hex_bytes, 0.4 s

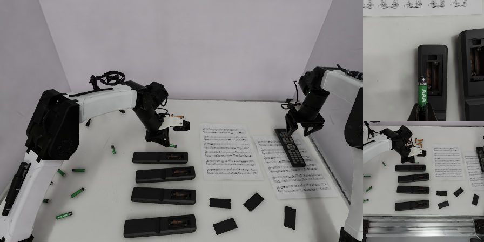R 442 577 610, 0 100 4, -100 0 -3, 62. L -45 596 569, 40 92 1, -1 2 -100, 9. Camera 670, 1 65 76, 100 -2 0

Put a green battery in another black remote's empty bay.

80080080080080080056B7CC81C85F7DE7F77DDFFF
